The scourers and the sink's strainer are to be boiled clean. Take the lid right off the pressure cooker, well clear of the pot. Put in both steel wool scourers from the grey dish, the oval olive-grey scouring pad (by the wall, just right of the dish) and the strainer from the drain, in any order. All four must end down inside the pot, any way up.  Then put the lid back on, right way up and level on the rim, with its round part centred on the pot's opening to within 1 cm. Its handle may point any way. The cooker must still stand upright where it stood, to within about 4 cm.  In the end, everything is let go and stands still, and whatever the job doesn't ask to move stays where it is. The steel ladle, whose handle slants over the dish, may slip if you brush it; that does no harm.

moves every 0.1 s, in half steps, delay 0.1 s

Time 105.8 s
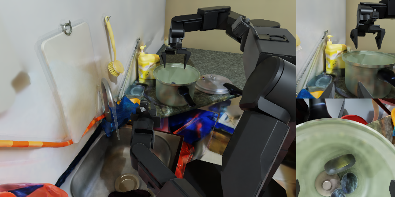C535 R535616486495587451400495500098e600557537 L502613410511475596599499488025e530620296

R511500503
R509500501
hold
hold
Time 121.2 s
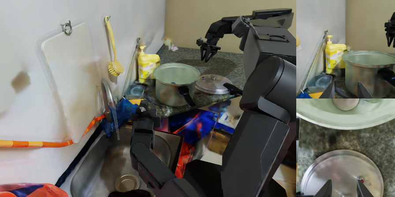C535 R582621518473595487451498587027e667556516 L502613410511475596599499488025e530620296

R543530536501506496500
R549542535
R562550541499508496500
R542532533499510498500
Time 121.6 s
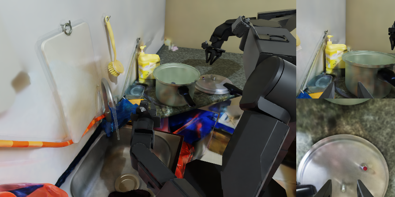C535 R591628523475596487451499587027e671556513 L502613410511475596599499488025e530620296

R529532533500506500500
R531544530
R540552533500506500500
R531538526500508500500
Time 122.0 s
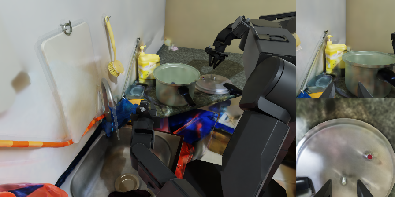C535 R599637528475596487452500588027e673559511 L502613410511475596599499488025e530620296

R522530522502508499500
R517528520
R516526516e499502503
R514524517e497498503
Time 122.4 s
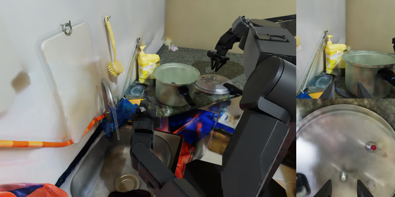C535 R602641529475596488453499588027e674561510 L502613410511475596599499488025e530620296

R517522513
R518522511
R513518513
R513516513
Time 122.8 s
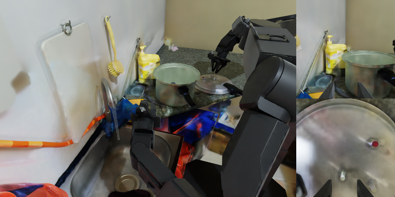C535 R604645530475596488454499589027e674562510 L502613410511475596599499488025e530620296

R511516515
R507510515e494492506
R504506511e494490506
R507504508
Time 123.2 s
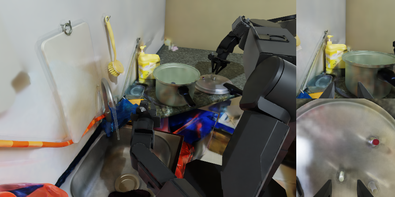C535 R604647531473596488455499589027e674562510 L502613410511475596599499488025e530620296

R507504508
R504502507
R505502509
R502502508
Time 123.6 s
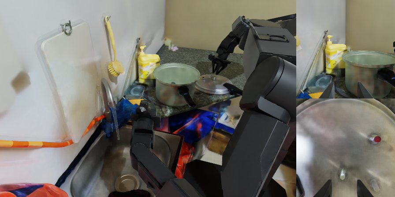C535 R605647531474596488455499589027e674561510 L502613410511475596599499488025e530620296

R502502506
hold
hold
hold
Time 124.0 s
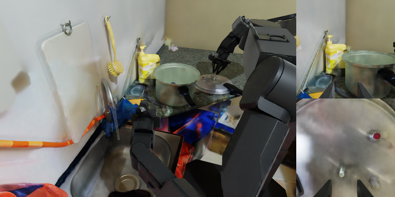C535 R606647532475596488455499589027e674561510 L502613410511475596599499488025e530620296

hold
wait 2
R499510498
R501520496
R498530492498498501500
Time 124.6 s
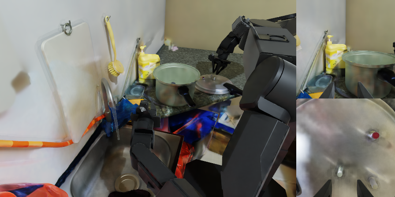C535 R606648532475596489455499589027e673561511 L502613410511475596599499488025e530620296

R496534493
R489530497e479496519
R491524497e477490520
R502518493
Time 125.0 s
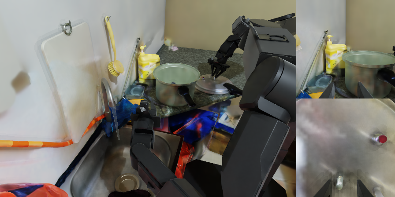C535 R605654532474596489454498589027e671562513 L502613410511475596599499488025e530620296

R506514492
R501506497498500501473
R499502498498500501473e494494506
R498502501500500500487e494494506
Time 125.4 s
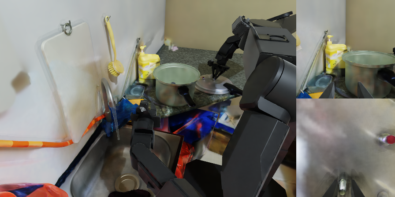C535 R606656531475596488454499589011e669561515 L502613410511475596599499488025e530620296

R498502501500500500495
R497500499500500500495
R498500501500500500495
R497484499
R497468499
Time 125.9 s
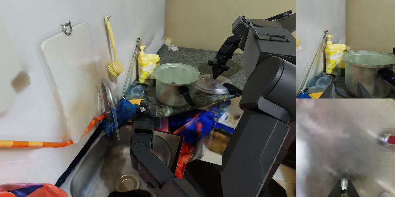C535 R606656531475596488454500589007e669559515 L502613410511475596599499488025e530620296

R497438499
R486412496498502507495e521458474
R484388495501502510495e527448466
R491380490
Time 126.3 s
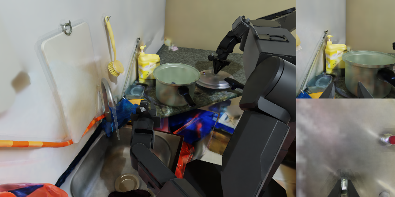C535 R606645532478597487454501589007e670554513 L502613410511475596599499488025e530620296

R484374490502500508495
R475376489502498508495
R461384477504498505495
R452392469
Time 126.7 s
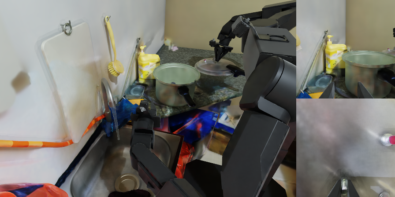C535 R603624531478597487455502589007e673544508 L502613410511475596599499488025e530620296

R443418461502496506495
R439442461502496506495
R441458460501496504495
R430468451499492504495
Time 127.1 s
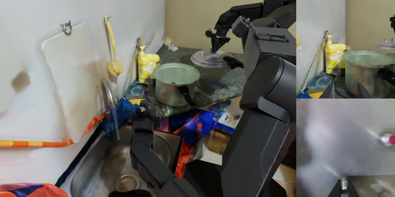C535 R593610526478597489457500591007e669538509 L502613410511475596599499488025e530620296

R427478448500492506495
R426482446497492505495
R453484458497492505495
R452486461500492506495
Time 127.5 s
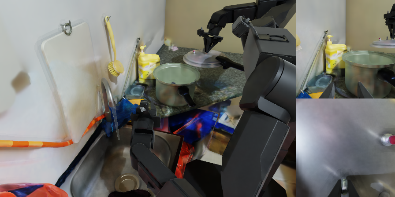C535 R581608520477597489456500590007e664539514 L502613410511475596599499488025e530620296

R443488460
R425486449499494504495
R444486451497490505495
R450486455497492505495
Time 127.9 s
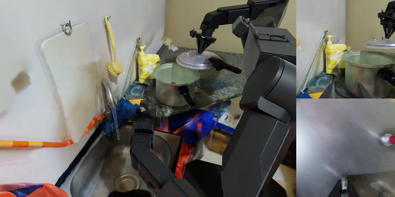C535 R571608514477597489456500590007e657543521 L502613410511475596599499488025e530620296

R447486460
R427486450498494507495
R447486452496490508495
R453488458498492507495
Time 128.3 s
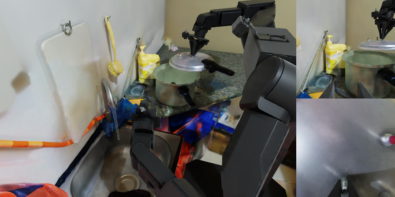C535 R559608507477597488455501589007e646549528 L502613410511475596599499488025e530620296

R448490462
R430490453500494506495
R433494448499490509495
R447492465501494510495
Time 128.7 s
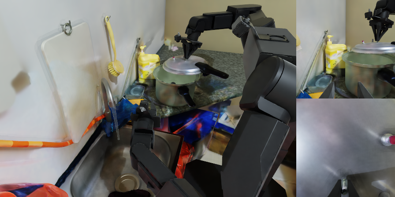C535 R549611501479597487455502589007e634555534 L502613410511475596599499488025e530620296

R458492474502498508495
R464490478502496508495
R472492479501494508495
R479494486501498508495
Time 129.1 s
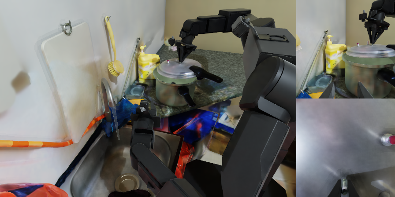C535 R544613498479597487455502589007e626560536 L502613410511475596599499488025e530620296

R483494493502500506495
R484496490500498506495
R484496490500496506495
R485498492
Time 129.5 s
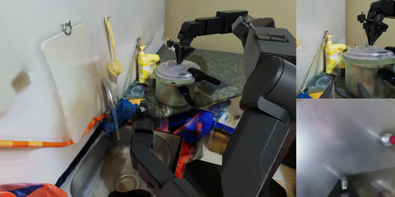C535 R541614496478597487455501589007e623561537 L502613410511475596599499488025e530620296

R485500492
R488498495
R494494500
R494490502
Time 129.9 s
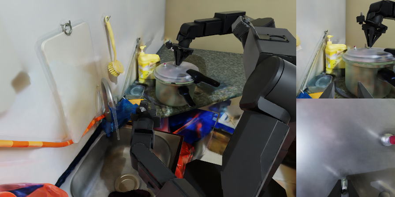C535 R540616495478597487454501589007e621562537 L502613410511475596599499488025e530620296

R494490502
R494490502
R494490502
R496490501
R496490501
R496490501
R496492501
R498492501
R498494501
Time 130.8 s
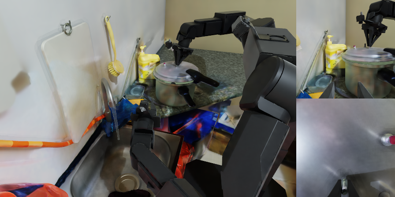C535 R539615495477596487454501589007e621562537 L502613410511475596599499488025e530620296

R498494501
hold
hold
hold
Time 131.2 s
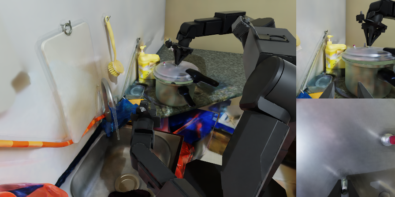C535 R539615495476596487454500589007e621562537 L502613410511475596599499488025e530620296

hold
R502504499
R502510499
R501516497
R505522496501502497495
R510524497
R514524491498498494495
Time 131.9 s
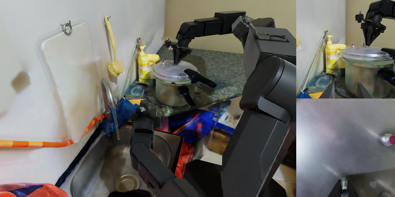C535 R537615496473596489456498590007e621562537 L502613410511475596599499488025e530620296

R514522491498498494495
R512518492498498494495
R512516492
R512516492
R512516492
R508512493
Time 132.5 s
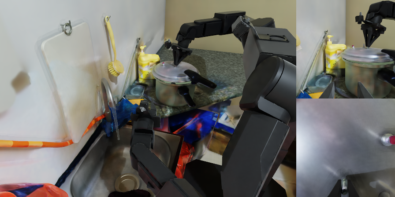C535 R538616496474596488455499590007e621562537 L502613410511475596599499488025e530620296

R504508494499498498520
R503504497500498500520
R504504499499500498516
hold
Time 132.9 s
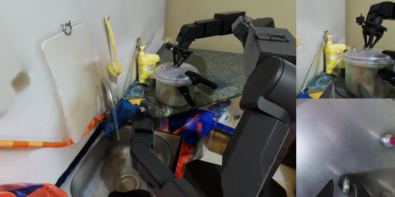C535 R539617495474596487454499589025e621562537 L502613410511475596599499488025e530620296

hold
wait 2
R499482503
R496464501
R485436500
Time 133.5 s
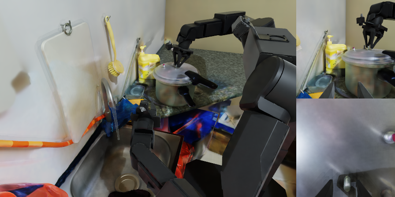C535 R540617495477597488454500589025e621562537 L502613410511475596599499488025e530620296

R477416501502500506500
R468402498501498508500
R460394492498498507500
R466428498500502506500e471484501
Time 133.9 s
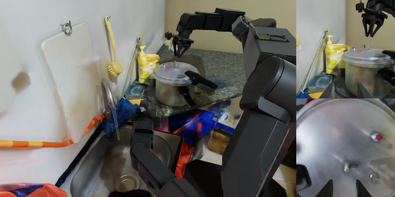C535 R538602495477597489454500589025e619561537 L502613410511475596599499488025e530620296

R477468499500500506500e485486500
R497500503
R499504503
R497504503
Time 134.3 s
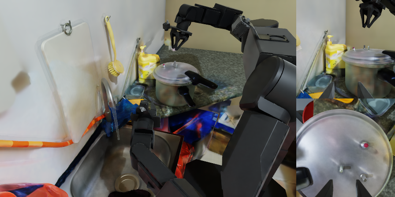C535 R534594494473596490454497589025e616559537 L502613410511475596599499488025e530620296

R499504503
hold
hold
hold
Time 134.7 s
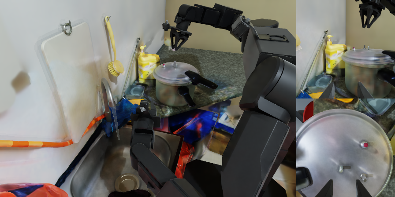C535 R534594495474596489455497589025e616559537 L502613410511475596599499488025e530620296

hold
hold
hold
hold
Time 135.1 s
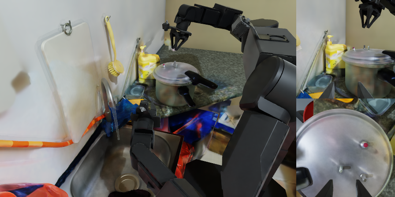C535 R534594495474596489455498589025e616559537 L502613410511475596599499488025e530620296

hold
hold
hold
hold
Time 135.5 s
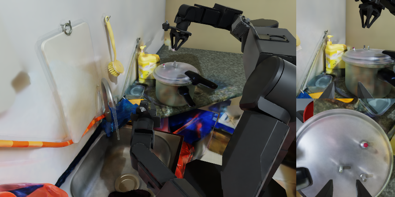C535 R534594495474596489455498589025e616559537 L502613410511475596599499488025e530620296

hold
hold
hold
hold
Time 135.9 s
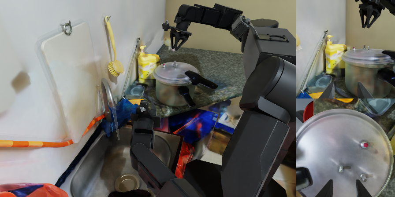C535 R534594495474596489455498589025e616559537 L502613410511475596599499488025e530620296

done
